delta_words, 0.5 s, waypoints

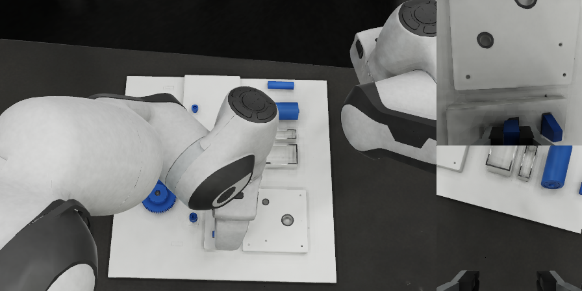R 263 924 440, 0 100 -1, -23 0 97, 49. L 7 987 292, -14 97 -22, 0 -22 -97, 11. Camera 1021, 0 92 38, 100 0 0

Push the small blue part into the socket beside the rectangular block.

R right 0 tipaway 0 open 1 L left 4 down 7 near 6 tipaway 12 cw 1 tipright 8 close 11
